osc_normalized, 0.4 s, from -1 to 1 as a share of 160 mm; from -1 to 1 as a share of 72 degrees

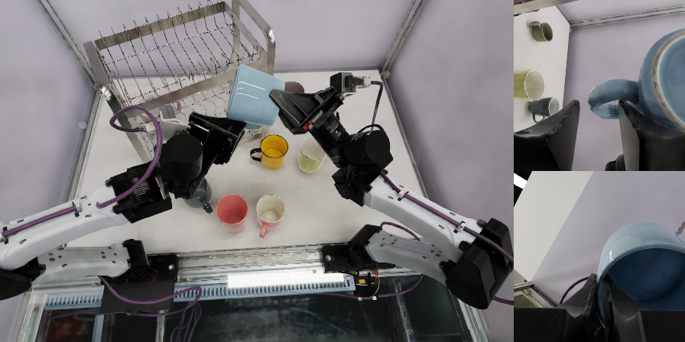R 212 -64 462, 54 61 58, 53 29 -80, 6. L 223 11 358, 90 -40 -14, 3 -28 96, 36. Camera -155 -4 857, 47 -3 -88, -6 -100 0

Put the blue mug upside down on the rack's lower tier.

[0.000, 0.000, 0.000, -0.002, -0.003, -0.002, 1.00, 0.081, 0.004, -0.020, 0.003, 0.010, 0.010, 0.18]
